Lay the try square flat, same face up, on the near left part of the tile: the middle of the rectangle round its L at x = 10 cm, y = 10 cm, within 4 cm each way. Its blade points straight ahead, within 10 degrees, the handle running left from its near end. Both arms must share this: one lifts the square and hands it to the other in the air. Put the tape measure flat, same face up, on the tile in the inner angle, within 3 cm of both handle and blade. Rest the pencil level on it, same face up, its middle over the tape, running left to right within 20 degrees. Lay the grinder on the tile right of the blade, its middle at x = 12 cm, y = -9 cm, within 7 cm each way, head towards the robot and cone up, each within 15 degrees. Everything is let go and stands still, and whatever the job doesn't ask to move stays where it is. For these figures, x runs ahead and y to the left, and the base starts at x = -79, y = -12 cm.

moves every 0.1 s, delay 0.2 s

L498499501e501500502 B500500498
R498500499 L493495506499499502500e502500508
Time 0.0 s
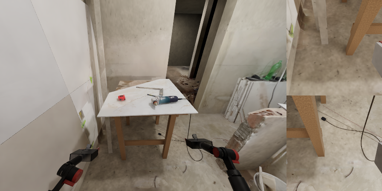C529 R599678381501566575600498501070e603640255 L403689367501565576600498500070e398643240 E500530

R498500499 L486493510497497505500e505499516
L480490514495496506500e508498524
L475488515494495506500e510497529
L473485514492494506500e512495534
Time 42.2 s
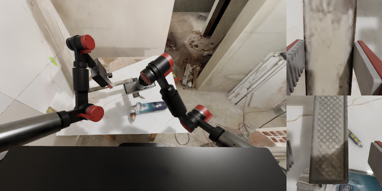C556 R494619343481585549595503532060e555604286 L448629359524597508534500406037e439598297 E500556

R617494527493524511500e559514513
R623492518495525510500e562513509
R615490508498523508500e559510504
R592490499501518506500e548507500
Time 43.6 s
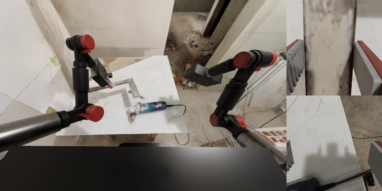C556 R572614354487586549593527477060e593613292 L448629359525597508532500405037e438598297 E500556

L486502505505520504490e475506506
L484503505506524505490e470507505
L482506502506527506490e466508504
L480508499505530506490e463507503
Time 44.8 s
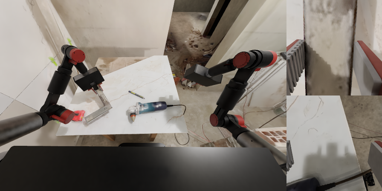C556 R572614354487586549593527477060e593613292 L425641352510599496416506447037e395604300 E500556

L477515470491524501490e470495493
L479512472492520501490e474495493
L482509476493516500490e480495494
L487506482494511500490e486496496
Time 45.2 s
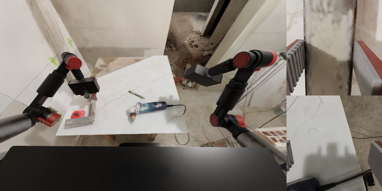C556 R572614354487586549593527477060e593613292 L415648339503598481401500485037e382602298 E500556

L492503489496506500490e492497498
L497501496e497498499
hold
hold
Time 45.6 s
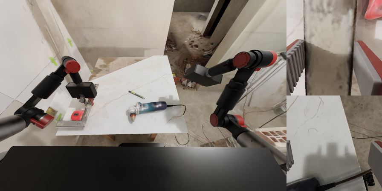C556 R572614354487586549593527477060e593613292 L410650333500597475400500499037e376601296 E500556

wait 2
L498503498
L497506496499500500490
L498506497
L499505498499500500490
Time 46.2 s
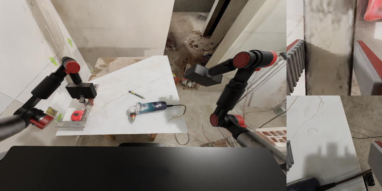C556 R572614354487586549593527477060e593613292 L410651332500597474400500499037e376601295 E500556

L499506499
L499506500
L500505500
L500504500
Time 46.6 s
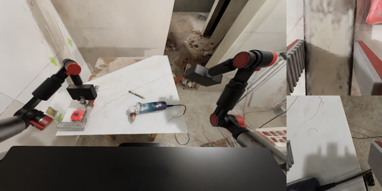C556 R572614354487586549593527477060e593613292 L410654332501596473400501500037e376602295 E500556

L500504500
L500504499
L500503499
L500503500
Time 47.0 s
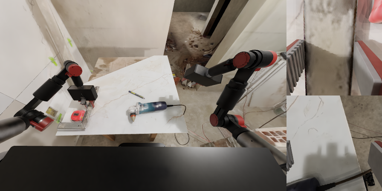C556 R572614354487586549593527477060e593613292 L410656332501596473400501500037e375603294 E500556

L500503500
L500503500
L500503500
L500504500
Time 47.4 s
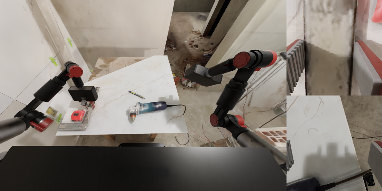C556 R572614354487586549593527477060e593613292 L410657332501596473400500500037e375604294 E500556

L500504500
L500503500
L499503500
hold
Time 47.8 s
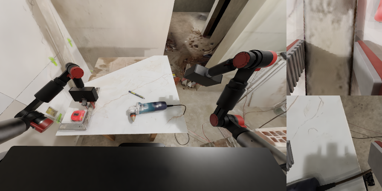C556 R571614354487586549593527477060e593613292 L409659332501596473400500499037e376604293 E500556

hold
hold
hold
L500500500500500500518
L500500500500500500518
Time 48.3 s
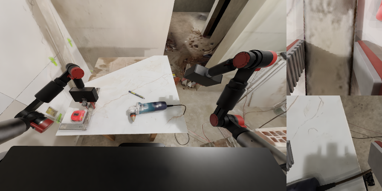C556 R571614354487586549593527477060e593613292 L409660332501596473400500500037e376604293 E500556

L500499500500500500514
hold
hold
hold
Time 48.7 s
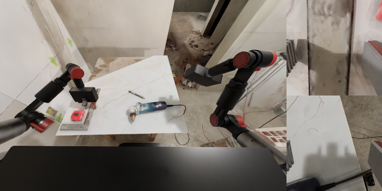C556 R571614354487586549593527477060e593613292 L409660332500596473400500500054e376604293 E500556

hold
L500494500
L500487500
L500485500
L501486500
L500491500
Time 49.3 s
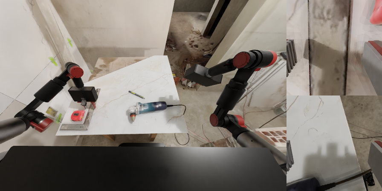C556 R571614354487586549593527477060e593613292 L409657331500596472400500500054e375604294 E500556

L500497500
hold
hold
hold
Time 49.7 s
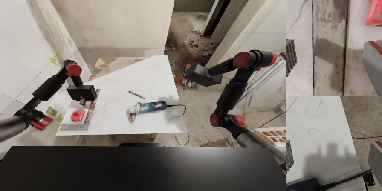C556 R571614354487586549593527477060e593613292 L409654331500596472400500500054e376603295 E500556

L504499504500497500500e504499502
L514500514502492499500e512500506
L528502526504486499500e523501510
L542502535505479498500e535501514
L553500541506475497500e544499515
L561498542505473497500e551495516
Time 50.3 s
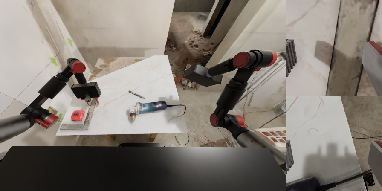C556 R571614354487586549593527477060e593613292 L417655339505597476402501482054e383602298 E500556

L568496539503471497500e557491515
L572495534502472498500e560487512
L574493527501474498500e561483508
L575492518501476498500e559481504
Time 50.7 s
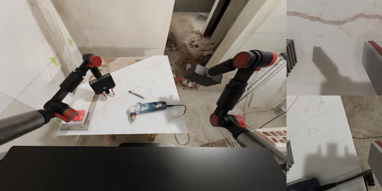C556 R572614354487586549593527477060e593613292 L444655356516598487419506442054e405600303 E500556

L570492510500480499500e554479500
L563491503499484500500e549477498
L553492498499488500500e539480496
L540493496500492500500e528486495
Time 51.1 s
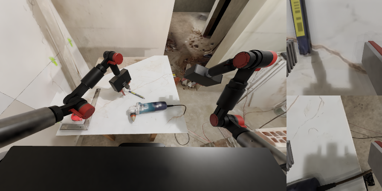C556 R572614354487586549593527477060e593613292 L475653363521598494445506417054e429593305 E500556

L523495497500496500500e516492496
L508498499e506497498
hold
hold
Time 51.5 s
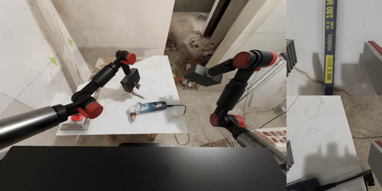C556 R572614354487586549593527477060e593613292 L490650361522597495453506412054e440587303 E500556

hold
hold
L500504500501500500481
L501507501501501500481
L501508501499501500490
